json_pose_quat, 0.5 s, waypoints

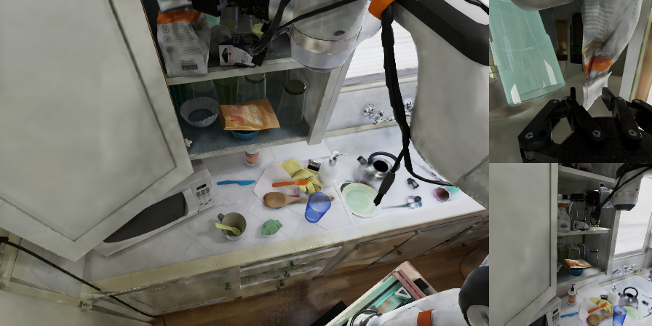R 701 122 830, 77 64 -3, -64 77 -1, 48. Camera 171 317 1046, 49 -30 -82, -52 -86 0
{"arm": {"position": [0.701, 0.122, 0.830], "rotation": [0.657, -0.244, 0.673, 0.235], "gripper": 0.048}}

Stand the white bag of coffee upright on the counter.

{"arm": {"position": [0.702, 0.121, 0.830], "rotation": [0.653, -0.245, 0.678, 0.235]}}
